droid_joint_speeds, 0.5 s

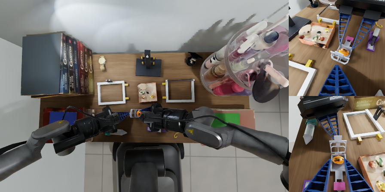R joints -44 -52 82 -97 83 -14 33, 279 6 40, 9 76 -64, 99 -13 -1, 29. L joints -38 61 -85 -96 8 -13 57, 286 82 33, 25 -78 -57, -95 -31 1, 0. Camera 319 -39 700, 7 4 -100, -5 -100 -5

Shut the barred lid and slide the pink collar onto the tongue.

[0.63, -0.12, -0.69, 0.16, -0.84, -0.47, -1.29, 0.72, 0.00, 0.01, 0.00, -0.01, 0.00, 0.00, 0.00, 1.00]
